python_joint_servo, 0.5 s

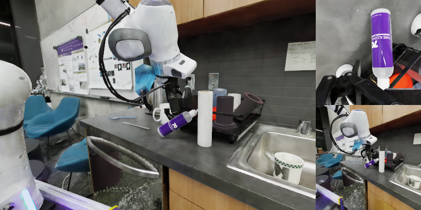R joints -4 -19 -45 -150 31 153 -10, 370 -338 275, 55 5 -84, 76 39 52, 88. Camera -178 -491 394, 91 36 -19, 36 -93 -3
arm.servo_j([-0.077, -0.340, -0.791, -2.610, 0.534, 2.674, -0.168])
arm.gripper.move(0.088)

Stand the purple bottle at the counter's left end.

arm.servo_j([0.067, -0.195, -0.946, -2.507, 0.717, 2.548, -0.383])
arm.gripper.move(0.089)
